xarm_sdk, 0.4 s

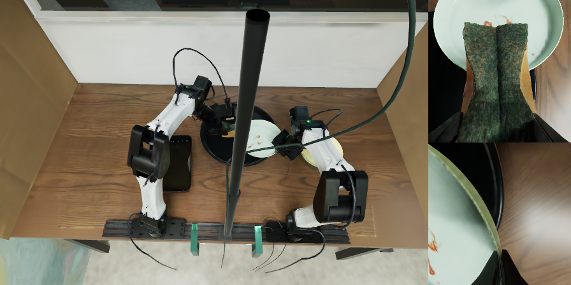R 287 -202 130, 22 23 -95, -67 -67 -32, 3. L 348 7 192, -1 -66 -75, -100 0 2, 49. Camera -196 32 959, 53 2 -85, 3 -100 0
right.set_servo_cartesian([286.7, -201.6, 130.2, -161.6, 0.3, -45.2])
right.set_gripper_position(27)
left.set_servo_cartesian([348.3, 7.2, 192.0, 178.5, -41.3, -88.8])
left.set_gripper_position(430)

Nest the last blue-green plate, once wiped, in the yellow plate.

right.set_servo_cartesian([286.9, -201.7, 133.3, -161.1, 0.3, -44.5])
right.set_gripper_position(0)
left.set_servo_cartesian([348.3, 7.1, 191.9, 178.6, -41.3, -88.9])
left.set_gripper_position(396)
